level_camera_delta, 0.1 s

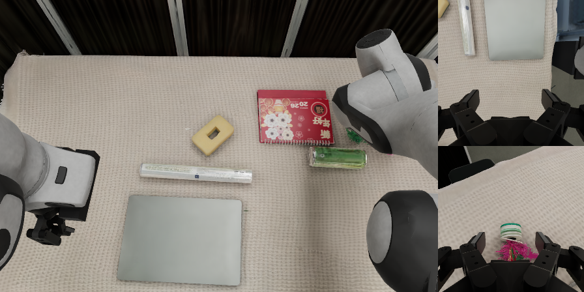R 493 789 334, 53 77 -34, -53 -1 -85, 68. L -253 551 108, -3 100 -1, -8 -1 -100, 85. Camera 855, 0 93 36, 100 0 0

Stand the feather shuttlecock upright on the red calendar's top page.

R507527494502498502499
